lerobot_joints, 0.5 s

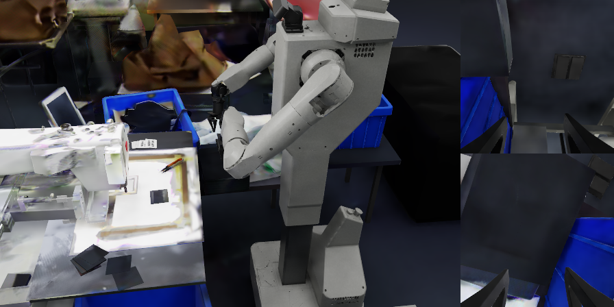R joints 31 -71 5 99 23 22 50, 336 -474 275, 5 31 -95, 87 45 19, 51. L joints 47 5 -96 -91 -54 7 84, 337 -215 289, 18 2 -98, -8 100 1, 51. Torso joints -162. Base. Head -8 55. Camera 481 1592 1540, -8 -82 -56, -99 10 0
{"right_j1.pos": 30.6, "right_j2.pos": -70.8, "right_j3.pos": 4.8, "right_j4.pos": 99.2, "right_j5.pos": 22.9, "right_j6.pos": 22.3, "right_j7.pos": 49.6, "right_grip.pos": 56, "left_j1.pos": 46.8, "left_j2.pos": 5.3, "left_j3.pos": -96.0, "left_j4.pos": -90.6, "left_j5.pos": -54.1, "left_j6.pos": 6.5, "left_j7.pos": 83.9, "left_grip.pos": 57, "t1.pos": -161.6, "forward.pos": 0.0, "left.pos": 0.0, "turn_left.pos": 0.0, "pan.pos": -8.0, "tilt.pos": 55.3}

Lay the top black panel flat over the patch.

{"right_j1.pos": 28.6, "right_j2.pos": -71.4, "right_j3.pos": 7.9, "right_j4.pos": 97.5, "right_j5.pos": 35.2, "right_j6.pos": 29.8, "right_j7.pos": 44.3, "right_grip.pos": 58, "left_j1.pos": 41.9, "left_j2.pos": -0.9, "left_j3.pos": -94.9, "left_j4.pos": -82.0, "left_j5.pos": -58.8, "left_j6.pos": 4.7, "left_j7.pos": 82.0, "left_grip.pos": 58, "t1.pos": -161.6, "forward.pos": -0.2, "left.pos": 0.2, "turn_left.pos": 0.0, "pan.pos": -8.0, "tilt.pos": 55.3}
